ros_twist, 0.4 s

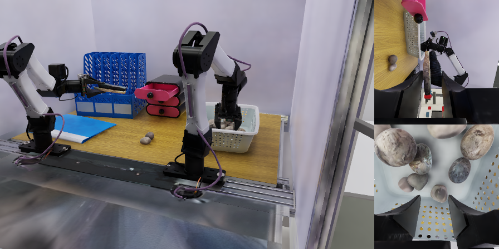R 254 -363 64, 32 7 -95, 20 -98 -1, 51. L 248 187 207, 58 -82 -3, 2 -2 100, 32. Camera -763 -522 493, 89 28 -36, 31 -95 0

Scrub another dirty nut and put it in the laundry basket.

right_twist: {linear: {x: -0.001, y: 0.052, z: 0.216}, angular: {x: 0.23, y: -0.20, z: -0.69}}
right_gripper: {position: 0.051}
left_twist: {linear: {x: 0.000, y: 0.000, z: 0.000}, angular: {x: 0.00, y: 0.00, z: 0.00}}
left_gripper: {position: 0.000}
